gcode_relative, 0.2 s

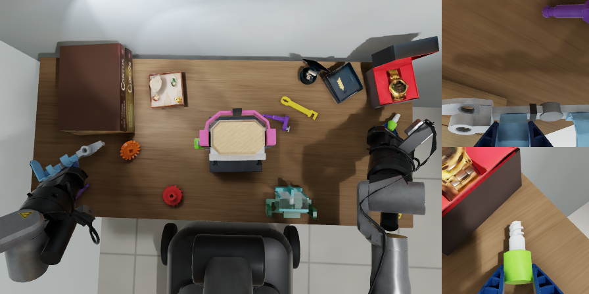R 399 -424 17, 61 -38 -69, -57 -82 -6, 21. L 287 422 80, 49 15 -86, -48 87 -12, 22. Camera 292 5 858, 6 4 -100, 1 -100 -4

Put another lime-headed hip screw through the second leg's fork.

T1 G91 G1 X1.1 Y0.4 Z9.7 A0.0 B0.0 C0.0 S7.7
T2 G91 G1 X0.0 Y0.0 Z0.0 A0.0 B0.0 C0.0 S7.2
